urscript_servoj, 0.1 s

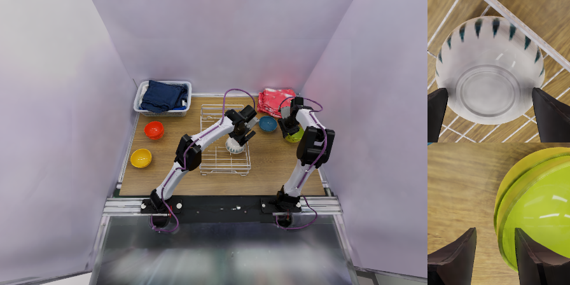R joints -11 113 87 -49 1 -29, 392 -400 67, 25 -7 -97, 28 -95 14, 34. L joints -51 136 133 -64 -1 0, 333 -95 110, 25 -29 -92, -77 -64 -1, 75. Camera -165 49 952, 49 -1 -87, -1 -100 1
servoj([-0.1921, 1.9736, 1.5186, -0.8525, 0.0228, -0.4978]) # right
rq_move(153) # right
servoj([-0.8817, 2.3753, 2.3192, -1.1194, -0.0094, -0.0072]) # left
rq_move(32) # left

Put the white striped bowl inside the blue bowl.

servoj([-0.1915, 1.9270, 1.5935, -0.9409, 0.0162, -0.4955]) # right
rq_move(154) # right
servoj([-0.8799, 2.3373, 2.2671, -1.0656, 0.0003, -0.0070]) # left
rq_move(34) # left
